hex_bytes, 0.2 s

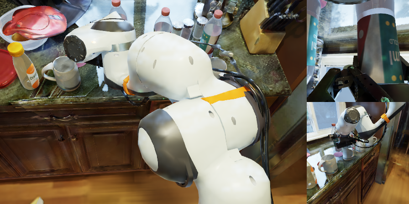R -54 724 774, 26 52 81, -96 4 29, 62. Camera 1091, 8 84 54, 100 -9 0

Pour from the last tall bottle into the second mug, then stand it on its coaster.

8387FD827800800800C0E
